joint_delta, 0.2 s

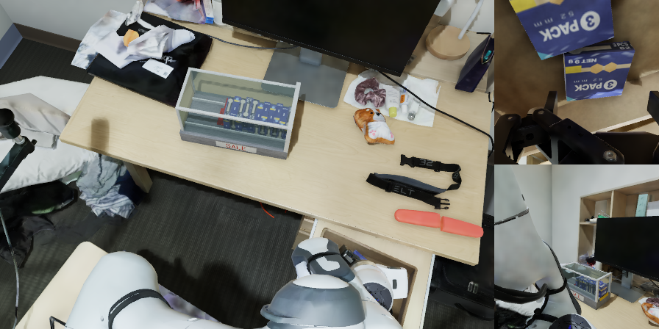R joints -82 56 26 -127 -14 192 -30, 394 -395 -20, 43 -2 -90, 36 92 15, 88. Camera 49 -212 1122, 39 17 -90, 40 -92 0

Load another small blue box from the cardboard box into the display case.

R505530496525495500494500
